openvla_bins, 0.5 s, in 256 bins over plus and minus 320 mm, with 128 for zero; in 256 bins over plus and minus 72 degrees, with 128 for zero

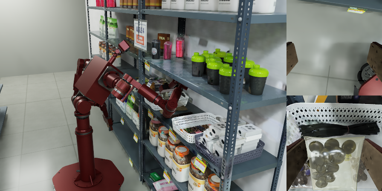R 173 -29 2078, -27 31 91, 94 -14 32, 57. L -347 338 2666, 20 88 44, 50 30 -81, 74. Base. Head -30 56. Camera 814, 0 -94 -34

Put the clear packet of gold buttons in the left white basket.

127 137 134 113 129 123 156 128 128 128 128 128 128 255 128 128 128 128 128
